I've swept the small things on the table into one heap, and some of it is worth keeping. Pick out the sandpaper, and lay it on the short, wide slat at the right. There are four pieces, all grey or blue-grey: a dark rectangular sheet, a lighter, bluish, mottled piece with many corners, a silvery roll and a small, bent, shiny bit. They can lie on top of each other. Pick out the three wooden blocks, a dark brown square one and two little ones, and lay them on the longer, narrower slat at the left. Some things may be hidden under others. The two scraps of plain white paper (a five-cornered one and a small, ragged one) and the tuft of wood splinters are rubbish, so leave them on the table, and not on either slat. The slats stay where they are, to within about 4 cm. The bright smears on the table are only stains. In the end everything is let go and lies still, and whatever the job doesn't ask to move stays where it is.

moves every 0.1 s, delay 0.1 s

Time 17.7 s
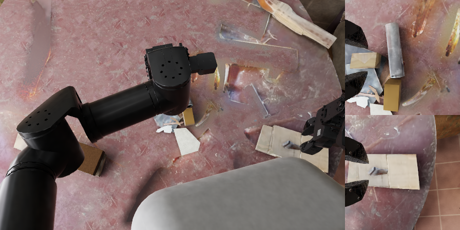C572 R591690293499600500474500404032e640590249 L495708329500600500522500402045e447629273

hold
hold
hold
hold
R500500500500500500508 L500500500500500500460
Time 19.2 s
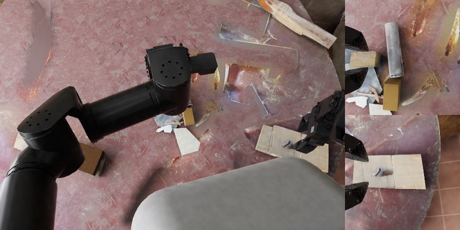C572 R587689295499600501470501405039e638591253 L495708329500600500522500402030e447630273

R445502533501514504500e462524546 L493466500501501501490
R442503534501517504500e456520544 L487459497501502501490
R441503537501520503500 L467466489502505500490
R439503537501521503500e454503538 L449477480502508500490
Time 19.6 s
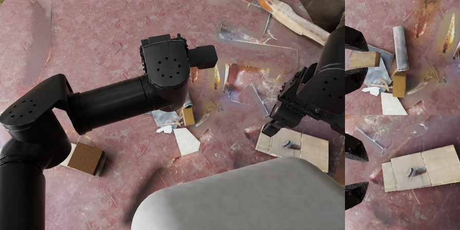C572 R564690307496600503450501414039e621600271 L492695326500600499520499402030e439623275

R441504536502522502500 L437491474500509501490
R448504536502521500500 L439497472500510500490
R447505533502519501500 L439500471500510500490
R446504533502519501500 L439499470500511500490e439483455
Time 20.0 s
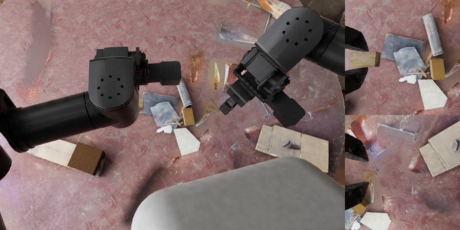C572 R539691320493599507425500433039e602601283 L469691316500600500506500400030e414618264

R446506532502518500500 L439499471500511500490e444477451
R445508533502517500500 L437498472500510501490
R452515527502514500500 L437498471500510501490
R461522523502513500500 L438498471500510500490
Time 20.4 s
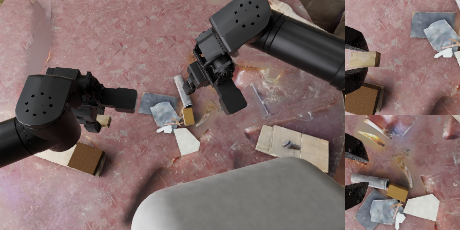C572 R515693333494599512411500454039e582603289 L446691303501600500489500401030e394610244

R480527512501509500500 L437500472500509501490
R493528503500505500500 L435502472500508501490
R501519500 L446511475500506501490
R500508498 L453518480500504502490
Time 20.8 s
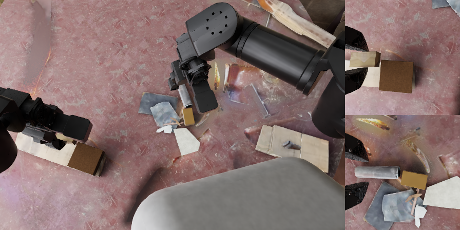C572 R508702338495599514406500465039e571607289 L424692292501600501474501403030e383595224

L474523486499503501490
L486523492
L496519496
L499515498
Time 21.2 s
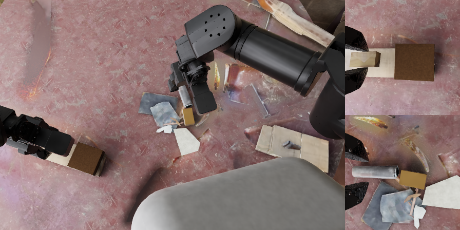C572 R508703338495599514406500465039e570608288 L414700288500600501471501404030e383592219

L499508499
L500503499
hold
hold
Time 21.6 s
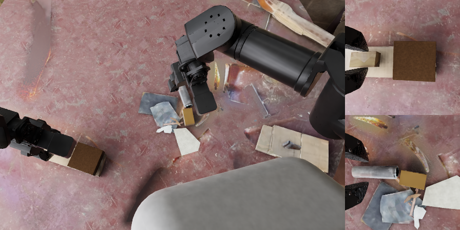C572 R508703338495599514406500465039e570608288 L414703287501600500471500404030e383593220

R500508500 L499500500500500501516
R500516500 L499500500500500501516
R500518498 L500492499500500500514
R500516499 L501484499500500500506
R500508500 L499472502
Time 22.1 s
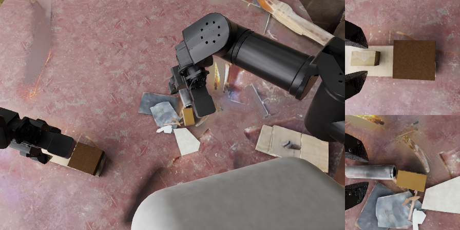C572 R508709338495599514406500465039e568610288 L414702287500600500471500404044e383592219

R501503500 L499465503
L499466503
L500471503
L500484502
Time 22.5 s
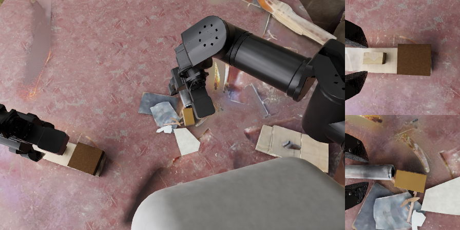C572 R508710337495599514406500465039e567610287 L414690287500600500471500404044e382588216

L499493502
hold
hold
hold
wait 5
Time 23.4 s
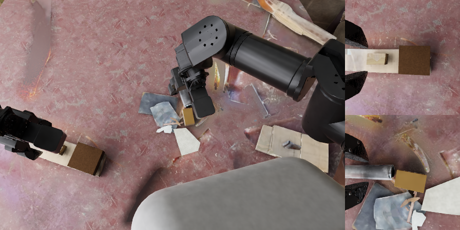C572 R508710338495599514406500465039e567610287 L414687287500600500471500404044e382586215

R500500500500500500461 L500500500500500500520
R500500500500500500461 L500500500500500500520
R500500500500500500471 L500500500500500500516
R500500500500500500472 L500500500500500500506
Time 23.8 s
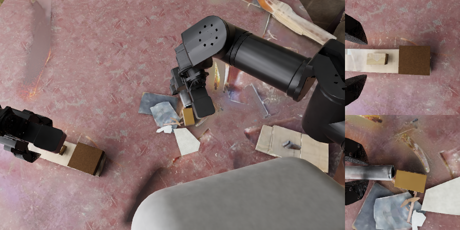C572 R508710338495599514406500465029e567610287 L414687287500600500471500404061e382586215

R500500500500500500472
R500500500500500500472
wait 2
L511501503499499498500
L522501505499498496500
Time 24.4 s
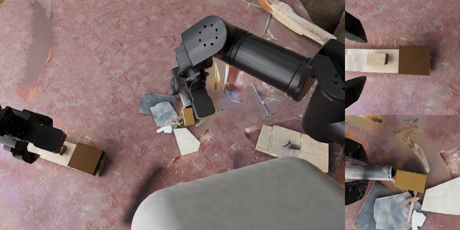C572 R508710338495599514406500465029e567610287 L414687287500600500471500404064e382586215

R500489500 L538502510498497494500
R500479500 L548503512498496492500
R505464498500501500490 L559504515498495489500
R511457494500502500490 L563504516498493489500
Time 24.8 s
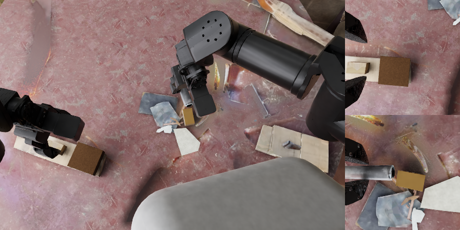C572 R509705337496599514406501465029e571609288 L430688291510599497478500403064e383594223

R530466485501506501490 L564503517498493490500
R547477475501508501490 L565503517499493491500
R558492467500509501490 L564503517500492494500
R555497466500509501490 L565503516500492496500e533544537
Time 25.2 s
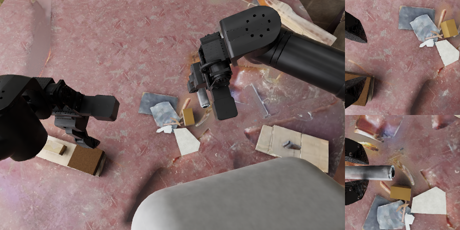C572 R524693331497599515403501475029e593608285 L454690298523597497490500401064e390606238

R556500464499510500490 L568503515500492499500e544545542
R556500465499510500490e555506459 L569504513500492501500
R557500466500511500490e551503454 L567504513500493505500
R557500466500512501490 L566504514500493507500
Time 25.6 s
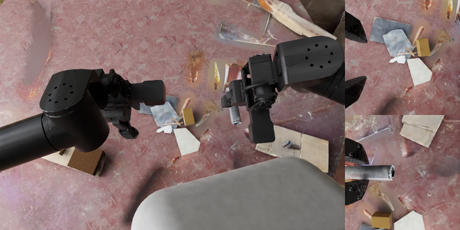C572 R544693320499599515401501487029e615609273 L476691305523597500502500400064e404620253

R557500466500511500490 L566506514500493510500
R558500467500511500490 L564508514499494511500
R557499466499511500490 L555517510499494511500
R559499467499512500490 L549528506498493511500e585524500
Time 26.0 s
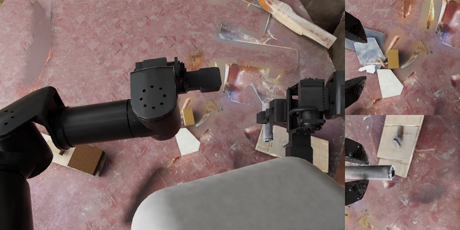C572 R572693306501599515400500506029e636603252 L502692314510599502512501401064e436626272

R558500467500511500490 L537533499498495509500e564516497
R559502467500510499490 L516529497498498505500
R550509471500508499490 L500517500499498503500
R541515475499507500490 L500507498
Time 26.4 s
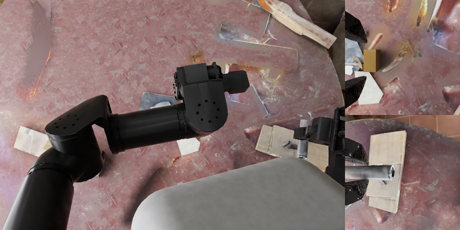C572 R595694295503599515402500521029e645593233 L512702315500600500518500402064e456633272

R524520483499504500490
R514522491 Le498497503
R502519495 Le498497503
R500515498
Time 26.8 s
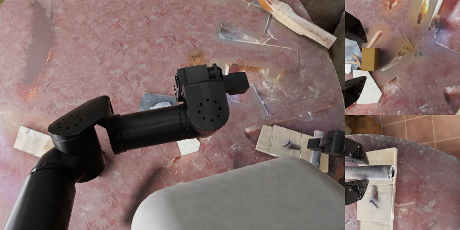C572 R605701290504599515403500526029e647590227 L513703315500600500518500402064e457633272

R499508500
R499503499
hold
hold
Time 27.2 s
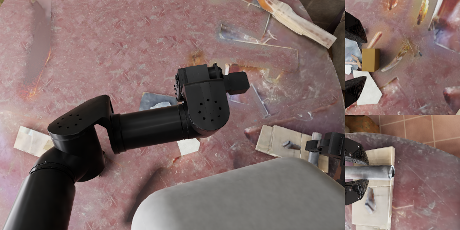C572 R605704289504599515403500526029e646591228 L513703315500600500518500402064e457633272

hold
hold
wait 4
R500500500500501500514 L500507500
R500500500500501500512 L500514500
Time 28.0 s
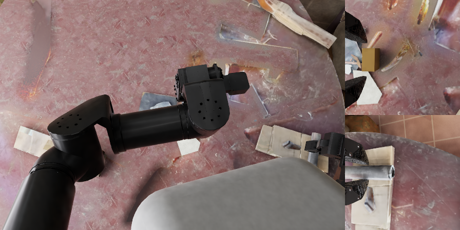C572 R605704289504599515403500526029e646591228 L512703315500600500518501402064e457633272

R500492499500500500510 L501516498
R500484500 L502514498
R502472503 L501508498
R502465504 L501503498
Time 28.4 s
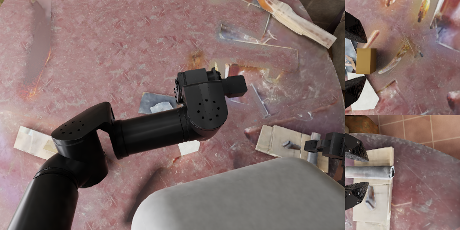C572 R604702288504599514403500526040e647590227 L512708316499600501518501402064e458636269

R502467504
R502471504 Le498496503
R502483503 Le498496503
R501493504
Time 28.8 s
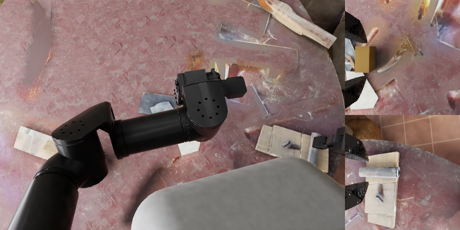C572 R604689289504599514403500526040e647585223 L513709315500600500518500402064e458635269

R501498501
L500501498
R501499501
R501499501
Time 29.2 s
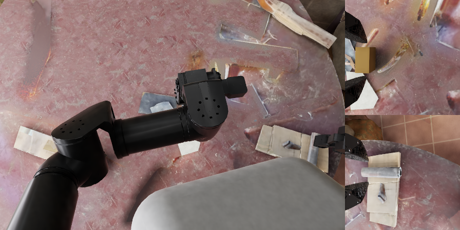C572 R604688289504599514403500526040e647585222 L513709315500600500518500402064e458635270

hold
hold
hold
hold
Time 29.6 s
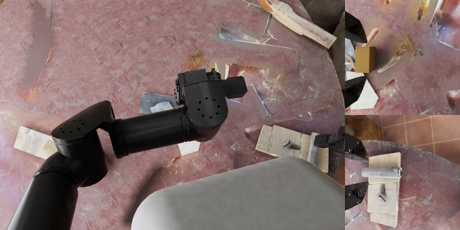C572 R605688289504599515403500526040e647585222 L513709315500600500518500402064e458635270

R500500501500500500484 L500500500500500500460
R500500501500500500484 L500500500500500500460
R500500500500500500488 L500500500500500500460
L500501500500500500460
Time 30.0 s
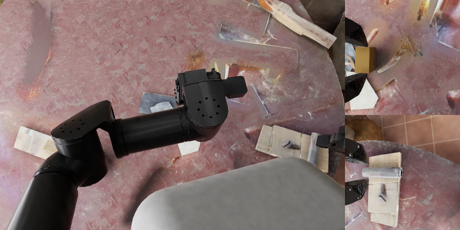C572 R605688289504599515404500526027e647585222 L513709315500600500518500402050e458635270

L500501500500500500460
L500501500500500500460
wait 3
L500490500
L500479500
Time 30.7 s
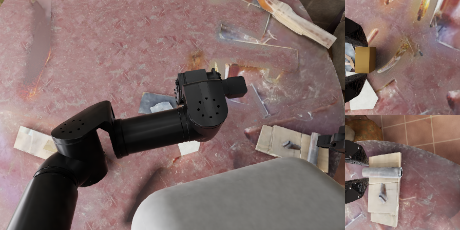C572 R605688289504599515404500526025e647585222 L513709315500600500518500402050e457634270

R489501502499502500500 L495464502501504499490
R478501504499504500500 L489457500501508499490
R459502505499505501500 L466464499501516500490
R450503506498507501500 L447475495501524500490
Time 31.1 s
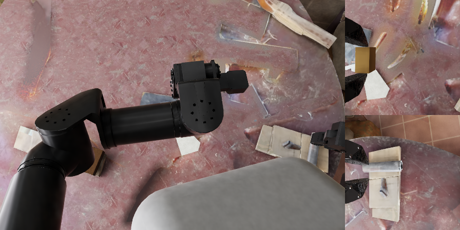C572 R599688291506599514405501531025e646588227 L509695314500600499509499400050e449629273

R439504506498509502500 L434488491501527500490
R435504507498511502500 L434494490501528500490e416480474
R431504506497511503500 L433498488500530500490e420471468
R432504507498512503500 L431496492501531500490
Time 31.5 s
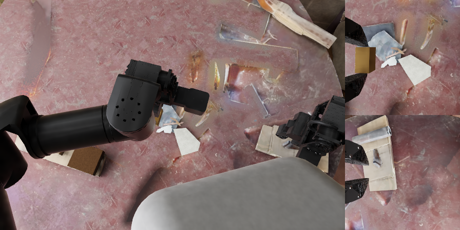C572 R579689294507599512411501545025e643598240 L488692309500600499474499403050e422625267

R433504507498513502500e460550544 L431497492500532500490
R432504506497513502500e452548543 L430497491500532501490
R431505508497514503500 L430497492501532501490
R434504509498514502500 L431498494501530501490
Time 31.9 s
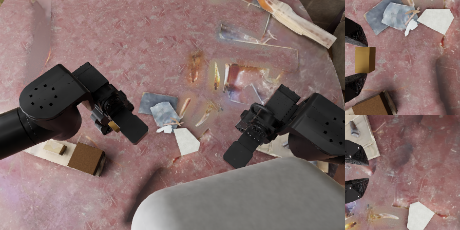C572 R549690297506600507423500564025e624618260 L459691303501600500426500432050e396610248

R460502505499508501500 L455498497500517501490
R460502505499507502500e464502526 L454499497500518501490
R450503510499513501500e449501532 L446499493501529500490
R435502512500513501500 L427499493501530501490
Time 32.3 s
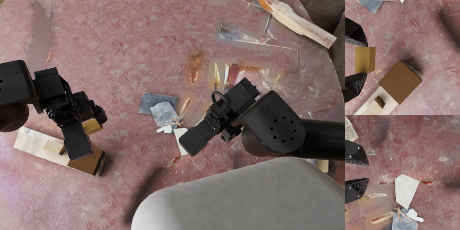C572 R529691299504600503436500576025e604625271 L440691300501600500407501464050e388601239

R435503511499513502500 L429498493500529501490
R436508511499512502500 L430499494500527501490
R438512511499512501500e433496513 L433500494500525501490
R452523508499511501500e446497506 L445508495501521501490
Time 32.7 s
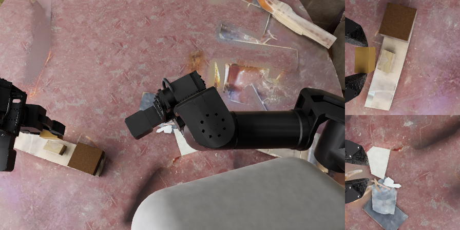C572 R502694303502600501451500587025e578628278 L412692294501600499400501508051e386596234

R466529508501508500500 L458516497501517500490
R485531503500506500500 L478521496500511500490
R495529497499504500500 L492522496499506500490
R501516499 L500519498499503500490
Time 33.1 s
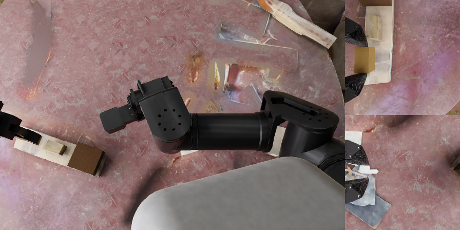C572 R490703305501600501460499592025e563629277 L397698293500600500404500526051e385595231

R499505498e500497502 L502515499
Re501495504 L501508500
R500499502 L500503500
hold
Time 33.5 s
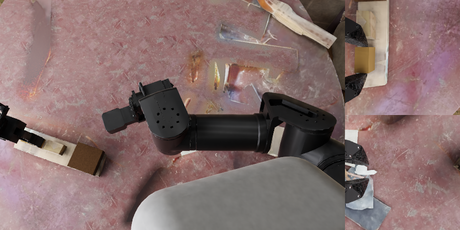C572 R490707305501600500462500593025e562630276 L397703292500600499404500529051e385597232

hold
hold
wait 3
R500502499
R500504499
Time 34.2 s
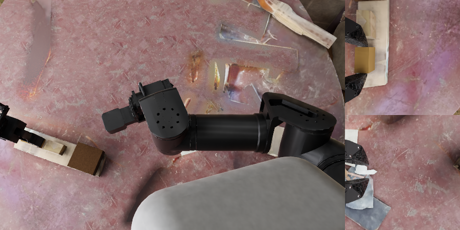C572 R490707305501600501462500592025e562630276 L397704292500600499404500529051e386597232

R501506499
R501505500
R501504500
R501505500
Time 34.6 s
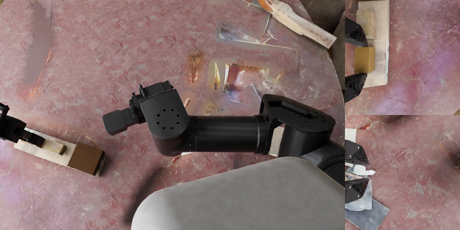C572 R490709305501600501462500592025e562631276 L397704292500600499404500529051e386597232

R501506500
R501505500
R501504500
R500503500
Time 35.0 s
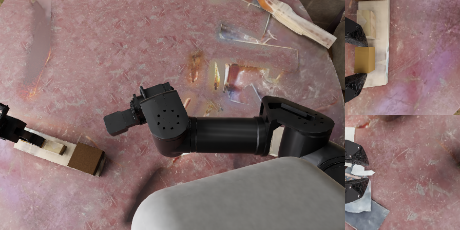C572 R491710304501600501462500592025e562632275 L397704292500600500404500529051e386597232

R500503500
R500503500
R500503500
R500503500
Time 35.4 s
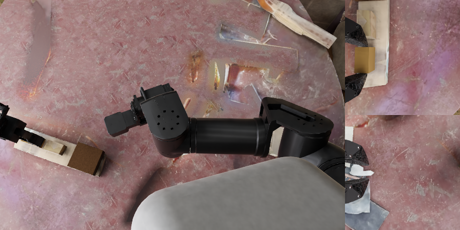C572 R491712304501600501462500592025e562632275 L397704292500600500404500529051e386597232

R500503501
R500500500
hold
hold
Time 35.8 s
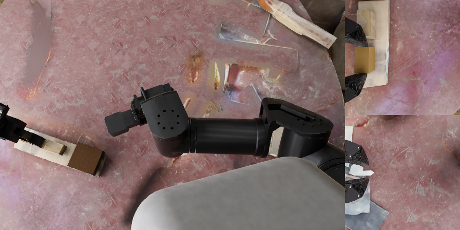C572 R491712304501600501462500592024e562632275 L397704292500600500404500529051e386597232

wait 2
R501501500500500500494 L500500500500500500514
R501502500500500500494 L500500500500500500509
R501502500500500500489 L500492500500500500507
R501501499500500500489 L500484500
